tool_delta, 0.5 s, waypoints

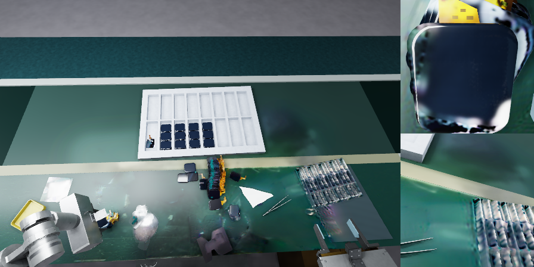R 395 581 -15, -4 36 93, 95 -27 15, 82. L -331 727 0, 0 100 -1, 51 -1 -86, 53. Camera 770, 3 90 43, 100 -3 0

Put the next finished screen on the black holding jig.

R500500500500500500500 L500500501500500500487
